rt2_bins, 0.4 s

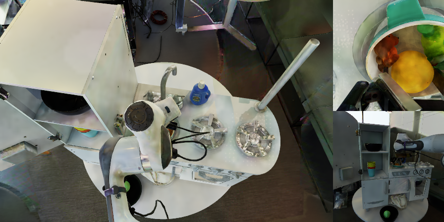R 804 12 458, 36 -12 -92, 28 96 -1, 68. Camera 479 -10 1210, 45 0 -89, 0 -100 0

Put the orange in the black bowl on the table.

0 128 128 127 128 128 128 71
